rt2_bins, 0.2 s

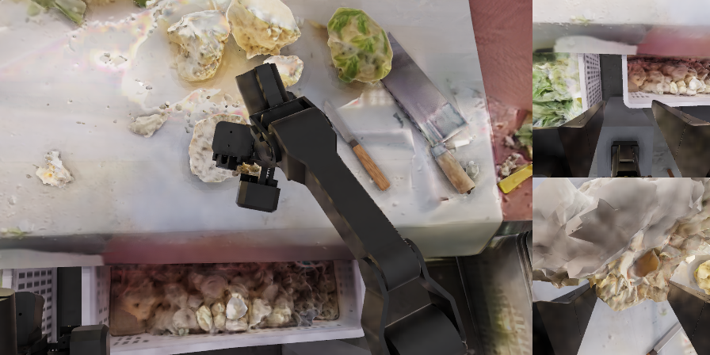R 423 -68 50, 22 7 -97, 96 -20 20, 69. L 152 234 114, 26 0 -97, 1 -100 0, 56. Camera 204 31 779, 23 -15 -96, -5 -99 14

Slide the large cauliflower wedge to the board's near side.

0 113 139 128 128 127 114 85 128 128 128 128 128 128 89
